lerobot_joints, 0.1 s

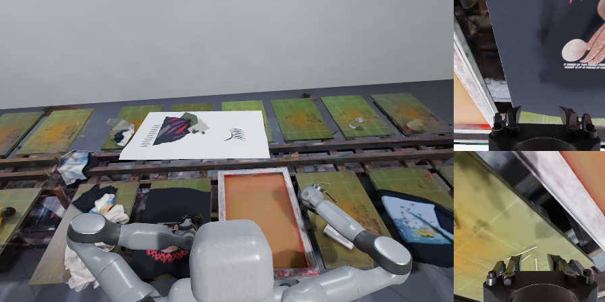R joints 55 12 -102 98 -40 8 -59, 551 -546 73, 47 -39 -79, 69 73 5, 43. L joints 131 47 -80 -131 52 14 66, 476 134 107, 70 -2 -71, 3 100 0, 63. Camera -114 -34 1176, 70 -3 -71, -7 -100 -3
{"right_j1.pos": 54.8, "right_j2.pos": 12.2, "right_j3.pos": -101.8, "right_j4.pos": 97.8, "right_j5.pos": -39.9, "right_j6.pos": 8.0, "right_j7.pos": -59.4, "right_grip.pos": 48, "left_j1.pos": 130.5, "left_j2.pos": 47.3, "left_j3.pos": -80.2, "left_j4.pos": -131.2, "left_j5.pos": 51.7, "left_j6.pos": 13.9, "left_j7.pos": 65.7, "left_grip.pos": 71}

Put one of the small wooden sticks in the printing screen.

{"right_j1.pos": 50.0, "right_j2.pos": 24.6, "right_j3.pos": -100.0, "right_j4.pos": 82.8, "right_j5.pos": -27.1, "right_j6.pos": 1.1, "right_j7.pos": -64.4, "right_grip.pos": 37, "left_j1.pos": 123.1, "left_j2.pos": 32.9, "left_j3.pos": -74.6, "left_j4.pos": -135.8, "left_j5.pos": 55.3, "left_j6.pos": 5.4, "left_j7.pos": 60.8, "left_grip.pos": 71}
